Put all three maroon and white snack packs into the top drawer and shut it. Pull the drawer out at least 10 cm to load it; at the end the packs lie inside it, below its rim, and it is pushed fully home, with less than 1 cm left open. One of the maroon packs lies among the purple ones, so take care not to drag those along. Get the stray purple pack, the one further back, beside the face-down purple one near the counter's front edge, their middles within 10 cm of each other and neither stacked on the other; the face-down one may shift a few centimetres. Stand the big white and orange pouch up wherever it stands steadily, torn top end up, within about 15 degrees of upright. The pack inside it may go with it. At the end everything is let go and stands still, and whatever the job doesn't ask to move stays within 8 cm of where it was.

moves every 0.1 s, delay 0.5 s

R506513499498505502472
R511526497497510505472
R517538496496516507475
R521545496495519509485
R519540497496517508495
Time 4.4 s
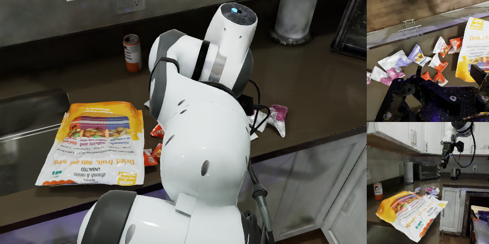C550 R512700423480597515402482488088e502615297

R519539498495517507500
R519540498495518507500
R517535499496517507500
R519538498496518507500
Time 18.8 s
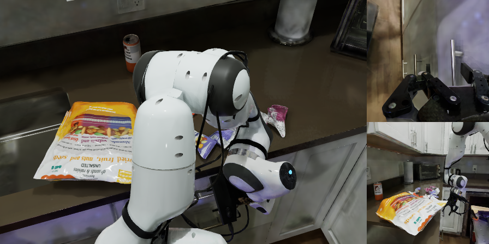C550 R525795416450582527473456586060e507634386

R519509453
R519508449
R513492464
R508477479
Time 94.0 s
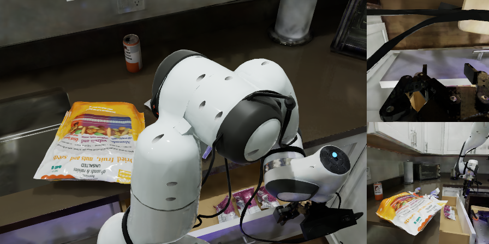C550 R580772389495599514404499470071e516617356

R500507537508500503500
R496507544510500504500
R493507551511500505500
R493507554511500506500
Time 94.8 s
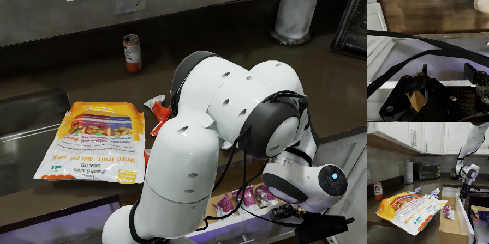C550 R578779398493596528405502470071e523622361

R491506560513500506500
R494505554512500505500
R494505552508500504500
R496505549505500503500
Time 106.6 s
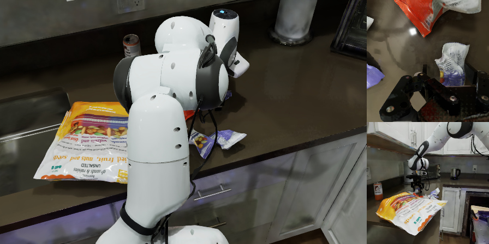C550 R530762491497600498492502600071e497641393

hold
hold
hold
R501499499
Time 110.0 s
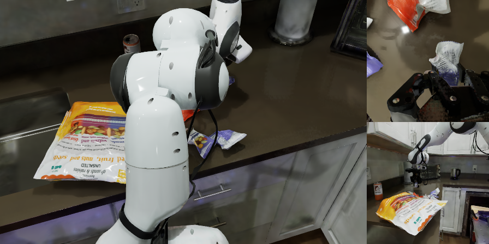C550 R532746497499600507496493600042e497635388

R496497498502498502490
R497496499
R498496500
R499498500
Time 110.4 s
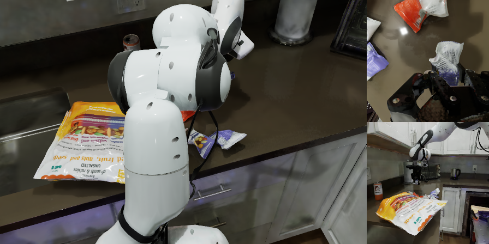C550 R532741495498600508496492600041e497631384

hold
hold
hold
hold
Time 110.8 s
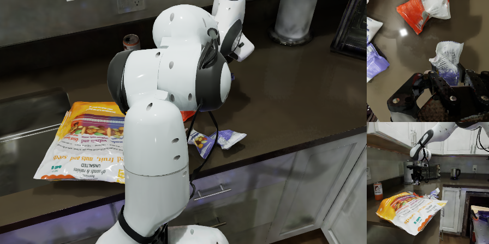C550 R531741494496599509495490599041e497631384

hold
hold
hold
hold
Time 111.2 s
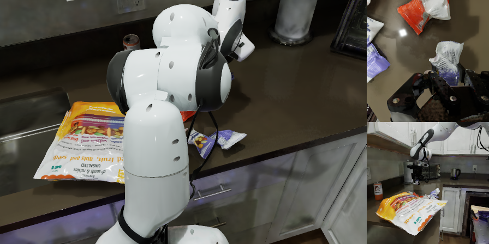C550 R531740493496599510495490599041e497630383

hold
R505501496500492499490
R508501490500484499490
R511500485500477498490
R512499480500474498490
R512497477500473498490
R511496476499472498490
R511495475499472497490
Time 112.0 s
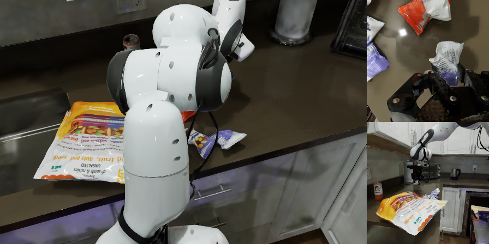C550 R531741493496599510491490599041e497630383

R511495475499472497490
R511496474499472497490
R511496474499471497490
R511496474499471497490
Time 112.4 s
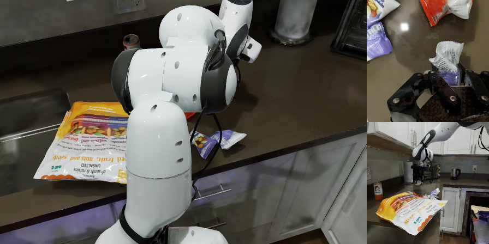C550 R535742490494599509467490594041e500629381

R511496474499471497490
R511496474499472497490
R511496474499472497490
R512496474499471497490
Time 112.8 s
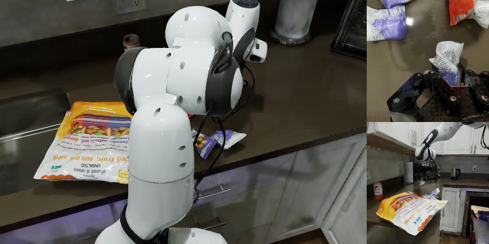C550 R538742484494600507442490581041e502627379

R512496474499471497490
R512496474499471497490
R512496475499472497490
R512496476499472497490
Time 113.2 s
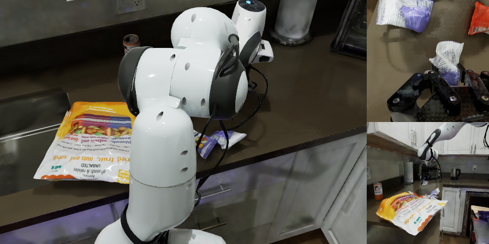C550 R541742479493600505421492561041e503625376

R511497477500472497490
R510500478500471497490
R509502480500471496490
R508506483499471496490
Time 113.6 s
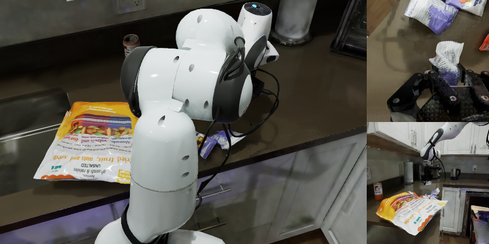C550 R545742473494600503407493536041e505623373

R507508486499472496490
R506512490500472496490
R505514493500472496490
R505518495500472497490
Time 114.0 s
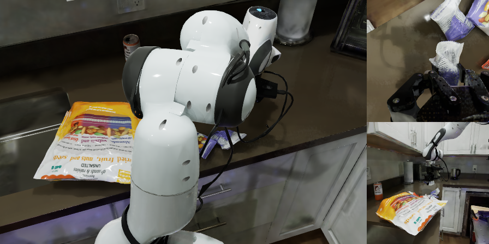C550 R548742468494600502401494509041e506622371

R505520497499471497490
R506524498499474497490
R507525500499476496490
R507520500499484497490
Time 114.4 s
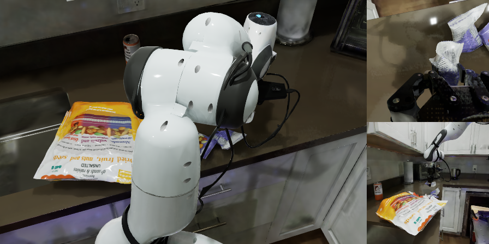C550 R549745465496600500402496481041e507621370

R506518501500490497490
R506516501500495498490
R506515500500497498490
R506514500
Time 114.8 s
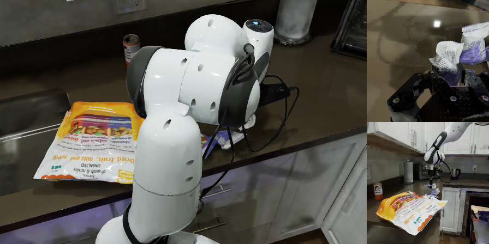C550 R548750464498600500411498455041e507622371

R506513500
R506512501
R505512501
R505511501
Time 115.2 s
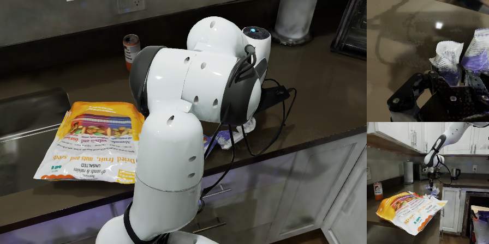C550 R548755464499600500415499447041e508624374

R505509501
R505506501
R505504501
R505502501
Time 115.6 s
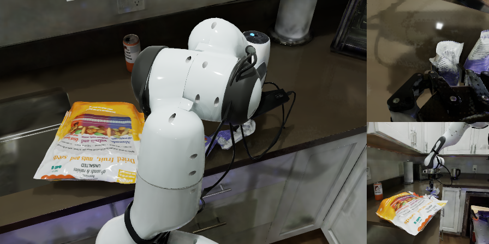C550 R548759464499600500416499446041e509625375

R505502501
R504502501
R503502501
R502501501
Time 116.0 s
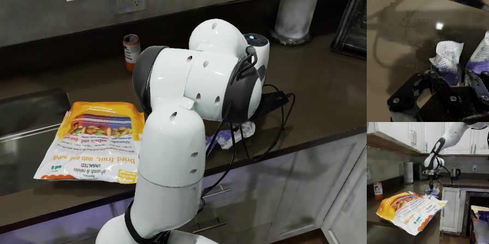C550 R548760464499600499416499446041e509626376

hold
hold
hold
hold
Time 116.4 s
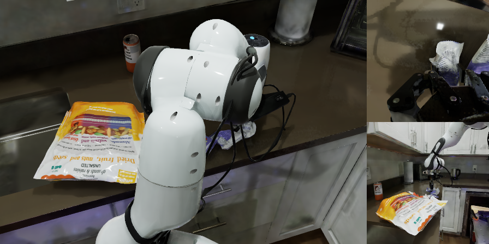C550 R549761464500600500416499446041e509626376

hold
R501500501500500500514
R500500501500500500511
R500500500499500500511
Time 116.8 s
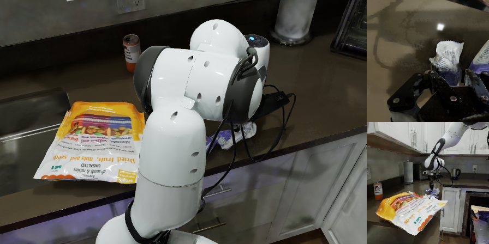C550 R549761464500600499416500445041e510626376

R500500500499500500505
R500483499
R499465499
R498443497498495499500
R496426494497490497500
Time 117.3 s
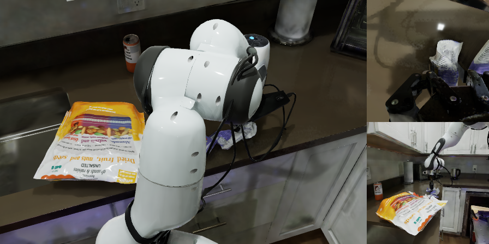C550 R550761464500600500416500445050e510626376

R482432489497487496500
R467445484497485496500
R456461481496485496500
R448478478496486496500
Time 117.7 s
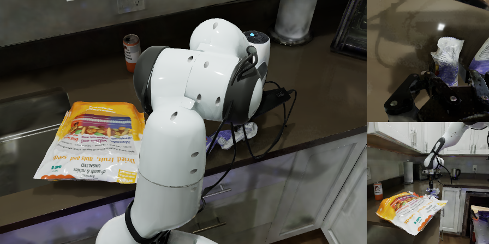C550 R550758466501600500417500444052e509625375

R447487475496487496500
R447491474497488497500
R461493476497493498500
R461491475498494497500
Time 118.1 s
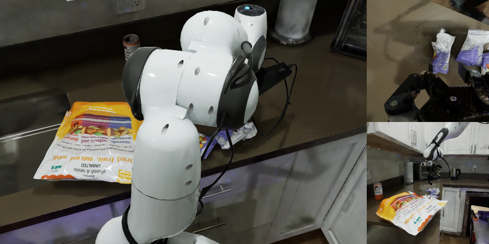C550 R547739467506600498424503435052e506620368

R460490475498493497500
R453490474497492496500
R461491476498494497500
R460490476498494497500
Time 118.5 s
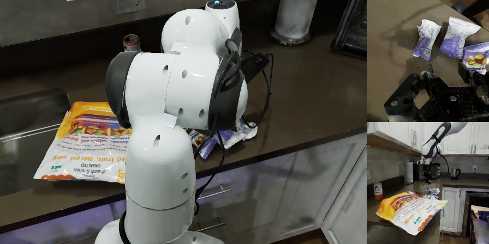C550 R533736465510599496435504424052e501616363

R460490476498493497500
R456490474497492497500
R464491477498495497500
R463491477498494497500
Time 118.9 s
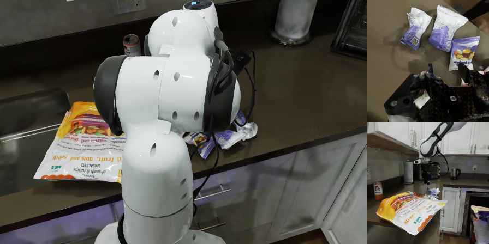C550 R522734462513599496443504418052e497615359

R462491476498493496500
R457491475498492496500
R466492477498494497500
R464492477498494497500
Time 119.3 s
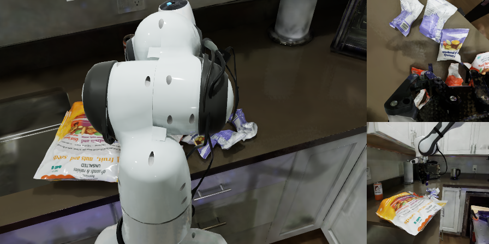C550 R510733460517599495451504413052e494613356

R464491476498493496500
R459491476498492496500
R467492478498495497500
R466492477498494496500
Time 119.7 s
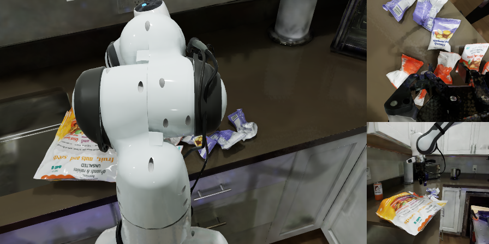C550 R498731457520598495459504409052e492612353

R466491477498493496500
R460490477498492495500
R469491480499494496500
R467491480499494496500
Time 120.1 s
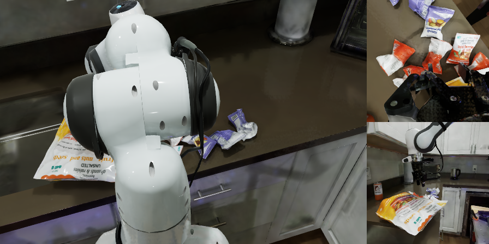C550 R487730455523597496468503405052e489612351

R467490479498493496500
R462490478498492496500
R470490481499494496500
R469490478499494496500
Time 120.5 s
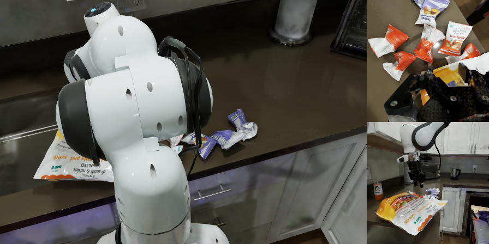C550 R475728451526596496477502403052e487611350

R469490475498493495500
R465490471498491495500
R473491476499493496500
R473491473505497496500
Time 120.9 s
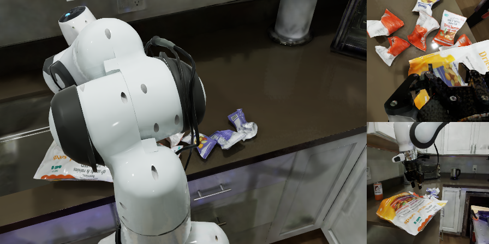C550 R464727448529596497486502401052e485611348

R474491470511501496500
R474492466515502496500
R474494458518502497500
R475495454519502498500
